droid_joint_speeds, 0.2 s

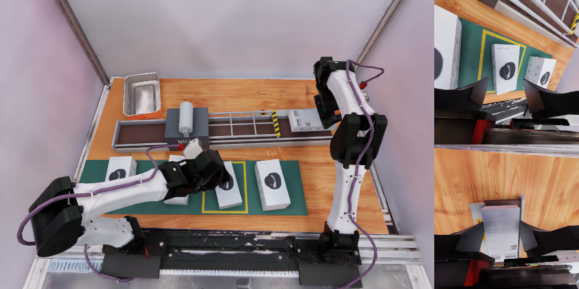R joints 1 135 127 -79 30 86, 468 -354 94, 4 -50 -87, -100 -7 0, 79. L joints -56 75 43 -23 -20 -72, 202 51 93, 58 -26 -77, 23 -86 46, 86. Camera -111 20 855, 50 4 -86, 5 -100 -2

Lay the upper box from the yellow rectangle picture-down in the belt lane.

[0.00, 0.02, 0.02, -0.02, 0.00, -0.01, 0.22, 0.00, 0.00, 0.00, 0.00, 0.01, 0.00, 0.00]
